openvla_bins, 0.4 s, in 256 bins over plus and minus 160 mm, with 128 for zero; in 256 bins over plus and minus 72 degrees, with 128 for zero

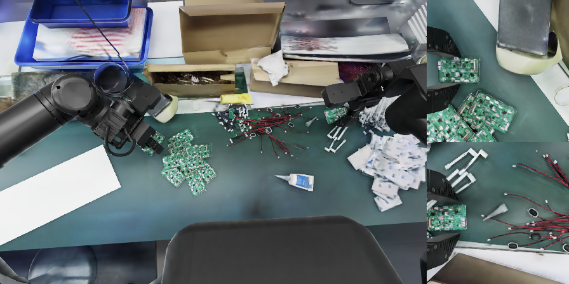R 382 -89 805, -1 26 97, -20 -95 25, 52. L -194 9 790, 0 26 97, 83 54 -15, 43. Camera 777, 0 -26 -97

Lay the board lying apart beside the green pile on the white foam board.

130 129 131 128 128 128 122 129 128 128 128 128 128 72
